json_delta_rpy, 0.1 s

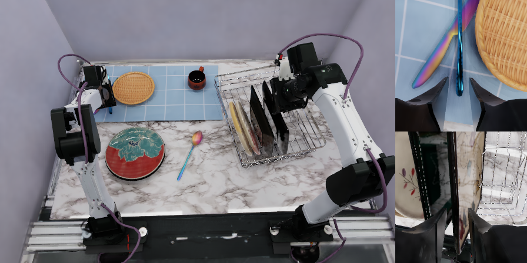R 333 -227 240, 44 15 -88, 21 -98 -5, 28. L 508 398 38, 61 16 -77, 25 -97 0, 29. Camera -166 43 953, 50 -1 -86, -1 -100 1

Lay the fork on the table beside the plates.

{"right": {"position": {"x": 2.5, "y": 0.7, "z": -6.5}, "rotation": {"roll": -0.1, "pitch": 0.2, "yaw": 0.0}}, "left": {"position": {"x": 1.2, "y": 0.4, "z": -4.2}, "grip": 0.35}}
